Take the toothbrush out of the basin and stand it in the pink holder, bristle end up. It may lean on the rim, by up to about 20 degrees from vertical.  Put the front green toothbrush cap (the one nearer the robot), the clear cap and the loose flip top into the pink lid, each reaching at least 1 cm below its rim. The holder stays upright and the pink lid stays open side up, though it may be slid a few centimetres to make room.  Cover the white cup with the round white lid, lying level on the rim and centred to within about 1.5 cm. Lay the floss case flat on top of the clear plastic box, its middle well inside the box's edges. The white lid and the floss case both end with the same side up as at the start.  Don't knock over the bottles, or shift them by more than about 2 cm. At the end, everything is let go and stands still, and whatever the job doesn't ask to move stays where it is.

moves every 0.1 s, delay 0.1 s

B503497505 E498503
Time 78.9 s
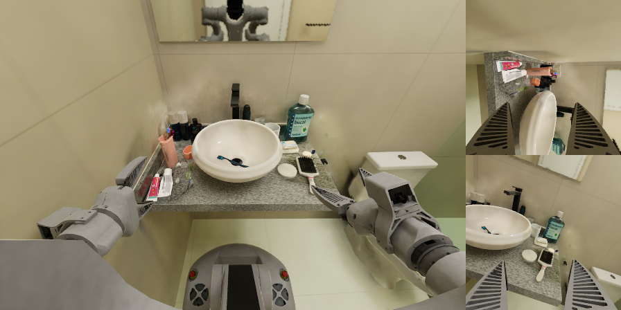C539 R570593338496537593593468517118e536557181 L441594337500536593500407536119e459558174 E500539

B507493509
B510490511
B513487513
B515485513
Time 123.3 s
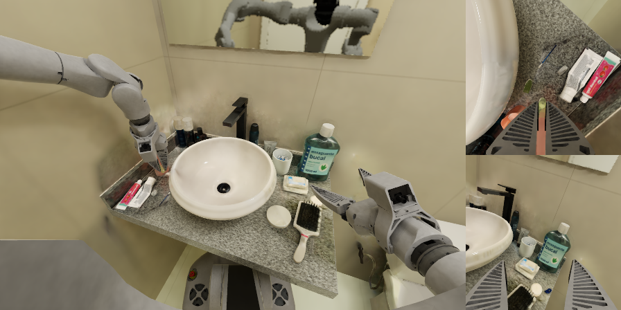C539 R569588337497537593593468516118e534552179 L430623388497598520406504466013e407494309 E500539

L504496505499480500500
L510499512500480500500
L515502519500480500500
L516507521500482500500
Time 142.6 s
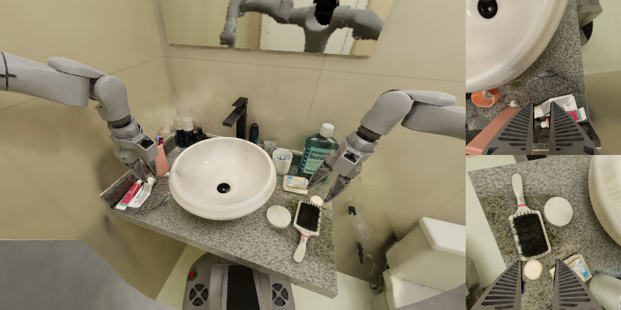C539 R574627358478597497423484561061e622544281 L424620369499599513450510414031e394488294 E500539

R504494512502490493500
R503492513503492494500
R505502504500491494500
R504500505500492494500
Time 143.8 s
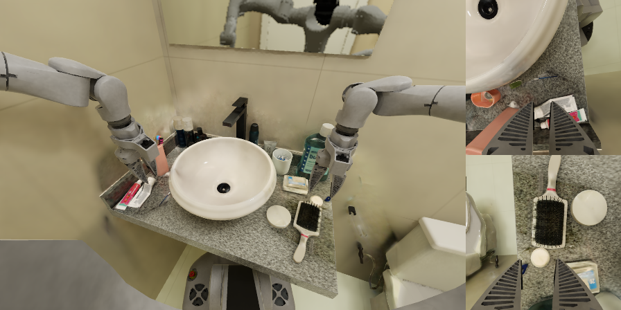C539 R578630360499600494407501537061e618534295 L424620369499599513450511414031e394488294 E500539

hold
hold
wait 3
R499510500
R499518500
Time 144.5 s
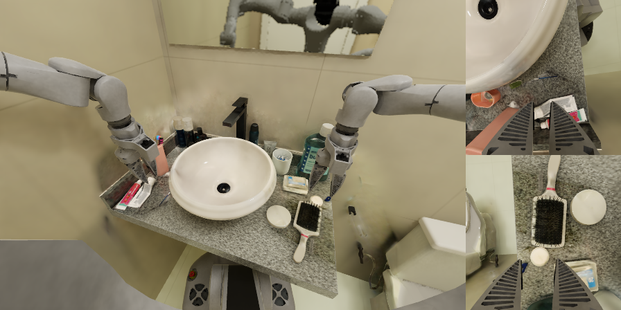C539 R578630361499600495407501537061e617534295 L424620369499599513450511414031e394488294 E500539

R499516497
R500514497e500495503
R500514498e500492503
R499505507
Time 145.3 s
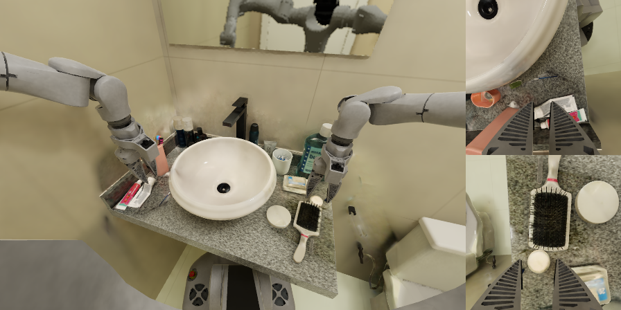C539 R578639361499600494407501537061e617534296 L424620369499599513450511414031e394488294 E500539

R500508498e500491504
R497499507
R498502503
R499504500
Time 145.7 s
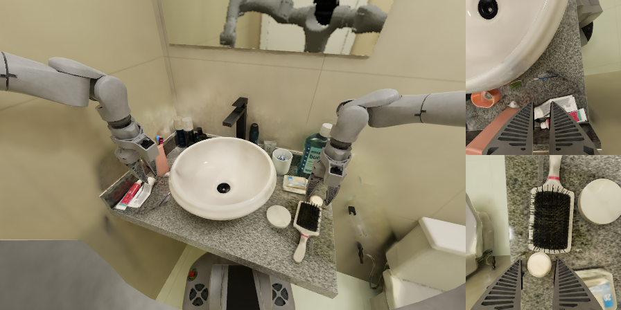C539 R578641360499600494407501537061e616532297 L424620369499599513450511414031e394488294 E500539

R500503499
R500503498
R501502498
R500502498
R500502499
R500502499
hold
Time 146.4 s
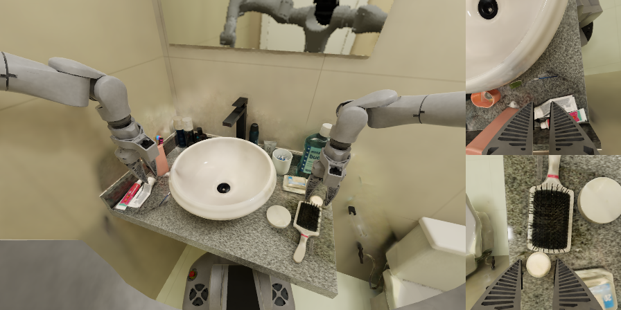C539 R578642360499600494407501537061e616533297 L424620369499599513450511414031e394488294 E500539

hold
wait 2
R500500499500500501474
R500500499500500501474
R501500500500500500490
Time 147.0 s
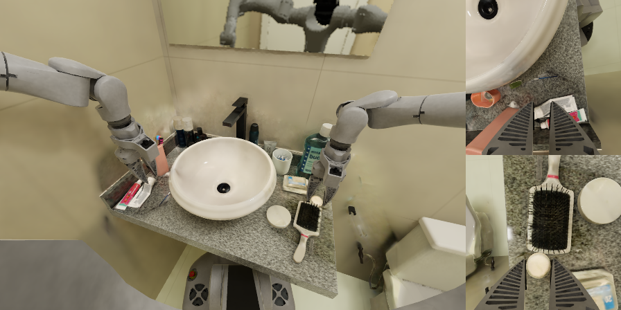C539 R578642360498600494407501537042e616533297 L424620369499599513450511414031e394488294 E500539

R500500500500500500494
R500500500500500500494
R500500500500500500494
R500485502500499500504
R500471505
R490459517502494504500
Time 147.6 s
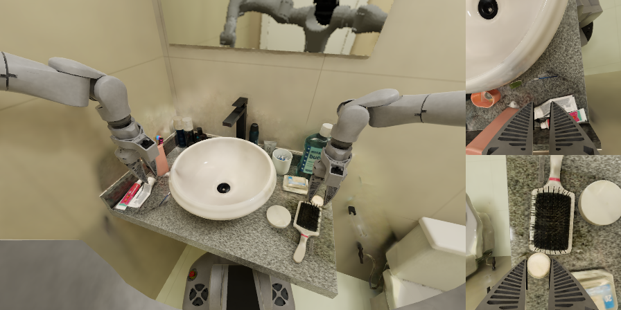C539 R578638360499600493407501537042e616531298 L424620369499599513450511414031e394488294 E500539

R481455526503489506500
R476468529502491503500
R475482530501494500500e472486530
R476490526500496499500e470487529
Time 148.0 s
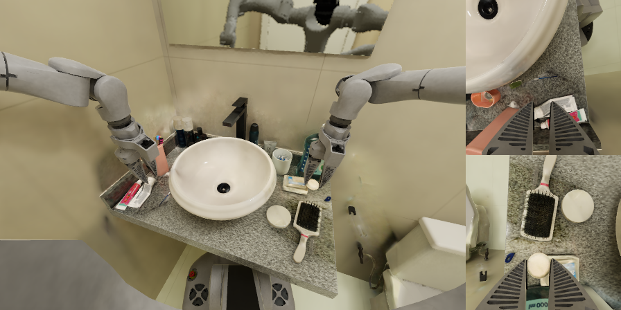C539 R571627369496600494403497526042e610527304 L424620369499599513450511414031e394488294 E500539

R481488522501497500500
R485499515500498499500
R488507512500500498500
R489510508e481498512
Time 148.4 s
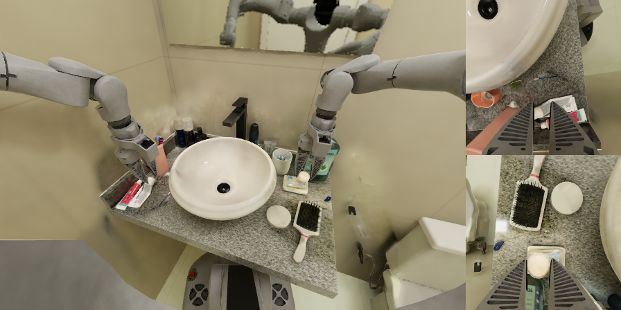C539 R565626377498600495403499523042e601525312 L424620369499599513450511414031e394488294 E500539

R492509507499501498500e484496510
R491501511
R493502507
R497505501
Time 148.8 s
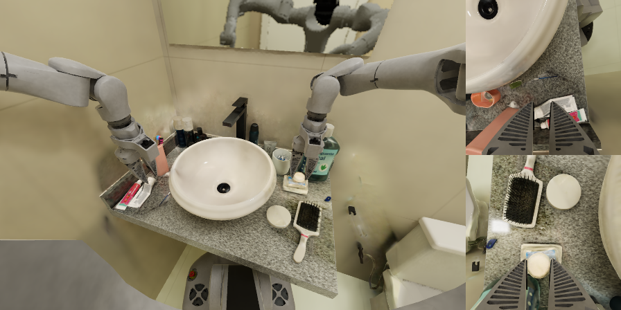C539 R563629379500600494403501524042e596525315 L424620369499599513450511414031e394488294 E500539

R498506499
R499506500
R499506501e497496502
R499505500e497495502
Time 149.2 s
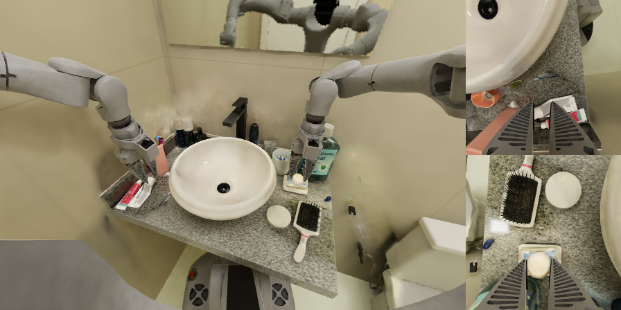C539 R564633378500600493403502524042e595526315 L424620369499599513450511414031e394488294 E500539

R496498504
R498498503
R499499502
R499499501
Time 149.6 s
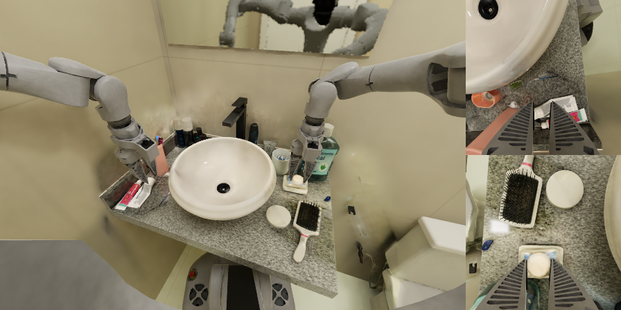C539 R562634382500600494403501524042e595527320 L424622372499599513451511414031e394489296 E500539

R499499501
hold
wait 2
R499499500500500500516
R499499500500500500516
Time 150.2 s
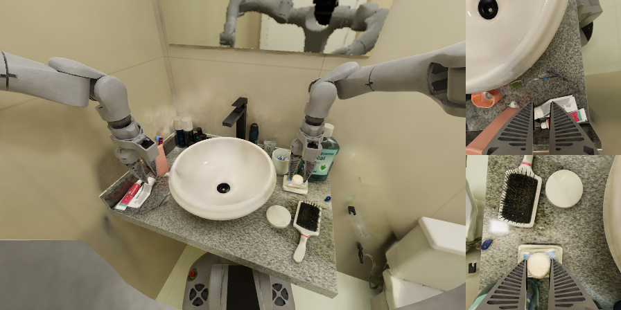C539 R563632379499600494403501524046e595525316 L424620369499599513450511414031e394488294 E500539

R499500500500500500511
hold
hold
hold
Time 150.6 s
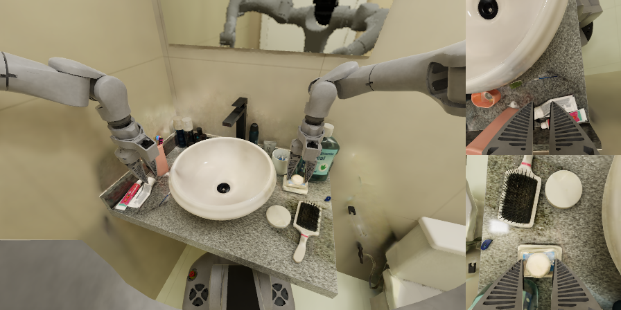C539 R562632379499600494403501524056e595524316 L424620369499599513450511414031e394488294 E500539

hold
R500486501
R501471501
R500470500500508499500
R498477497499515499500
R497485496499518499500
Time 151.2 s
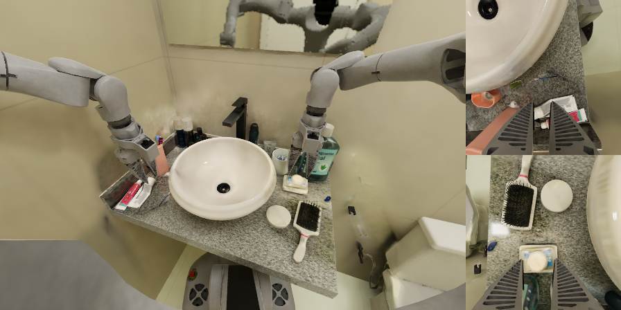C539 R561622378499600492406502534056e598519315 L424620369499599513450511414031e394488294 E500539

R497490495499518499500e511478495
R497493493499519499500e510477495
R493488499501519499500
R493492495500519499500
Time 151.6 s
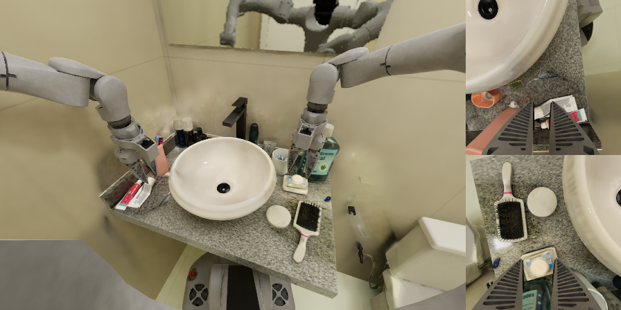C539 R559620375498600491419503558056e602512312 L424620369499599513450511414031e394488294 E500539

R495495492499519500500
R495498489499519500500
R495499488499519501500e508484493
R492501487500519502500e509484492
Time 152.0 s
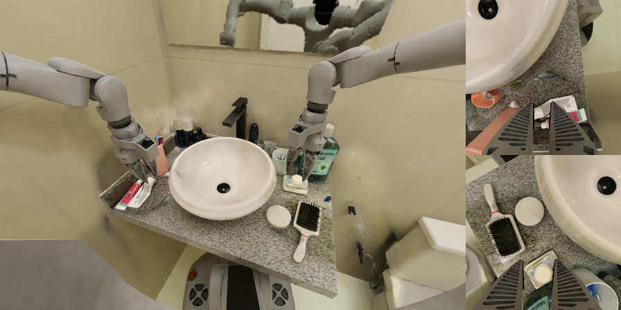C539 R557620369494599489438506578056e606508310 L424620369499599513450511414031e394488294 E500539

R491499490501519502500
R491503485500519503500
R492506482500519503500
R492508480500518503500
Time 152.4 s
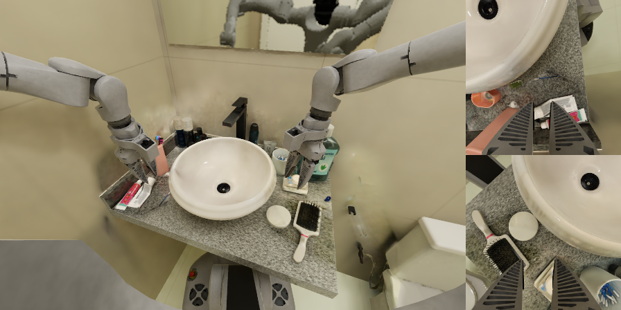C539 R552621363488599491462503592056e611506305 L424620369499599513450511414031e394488294 E500539

R491509479500518504500
R490511477500519505500
R492511478501518504500
R496507486501511502500
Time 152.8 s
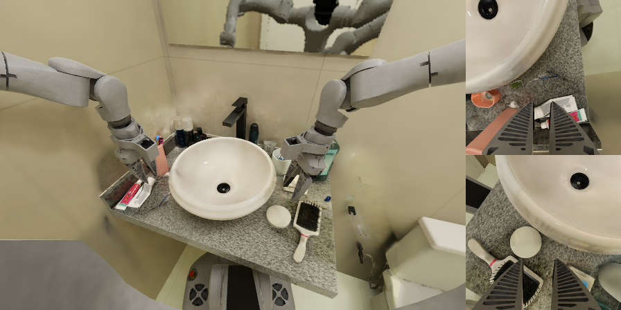C539 R548625353480598496487501599056e617507300 L424620369499599513450511414031e394488294 E500539

R496506489500509502500
R493506489500510503500
R495507488500509503500
R496506490500507502500
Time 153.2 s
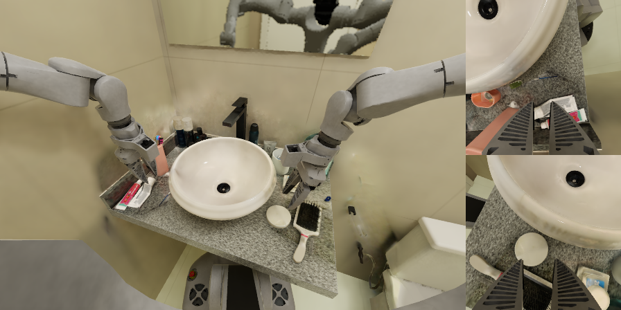C539 R546628348476597499499501600056e620510296 L424620369499599513450511414031e394488294 E500539

R497503495500504501500
R497502496501503501500e504509495
R497502497501504501500e504509494
R499505494500504501500
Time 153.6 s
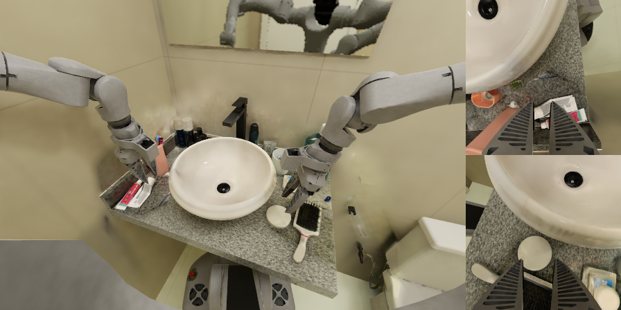C539 R545629346475597500505501600056e622512294 L424620369499599513450511414031e394488294 E500539

R498504496500504501500
R498502497500504501500
R498502497500503501500
R498502497500503501500
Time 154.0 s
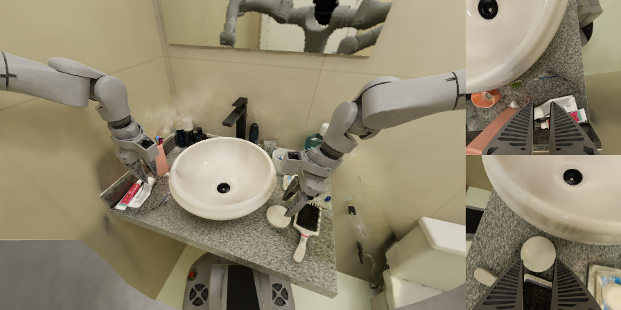C539 R544630344474596501510501599056e623514292 L424620369499599513450511414031e394488294 E500539

hold
hold
R500500502
R500500502
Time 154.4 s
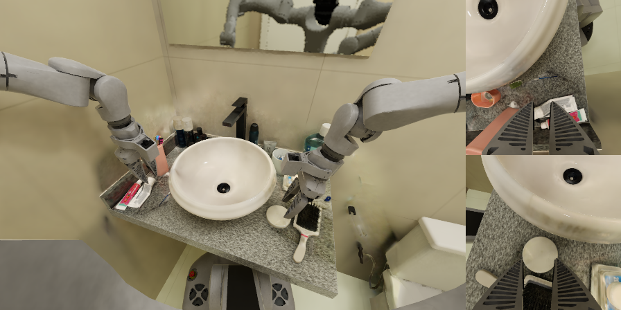C539 R544630344473596502512502599056e623515292 L424620369499599513450511414031e394488294 E500539

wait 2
R498505502501500500540
R496510502501500500540
R494513500500499500530
R493515499499499500513
